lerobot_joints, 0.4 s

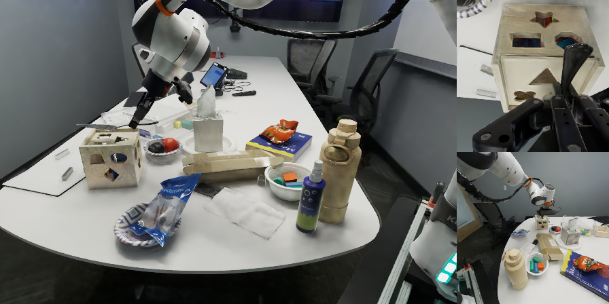R joints 26 42 -18 -87 59 141 -82, 774 209 186, 33 45 -83, -80 60 1, 8. Camera 71 567 467, 60 -66 -44, -73 -68 3
{"j1.pos": 25.8, "j2.pos": 41.9, "j3.pos": -18.4, "j4.pos": -87.0, "j5.pos": 58.8, "j6.pos": 141.3, "j7.pos": -82.5, "grip.pos": 10}

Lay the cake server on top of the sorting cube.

{"j1.pos": 25.3, "j2.pos": 48.3, "j3.pos": -18.3, "j4.pos": -79.6, "j5.pos": 58.2, "j6.pos": 141.2, "j7.pos": -79.9, "grip.pos": 0}
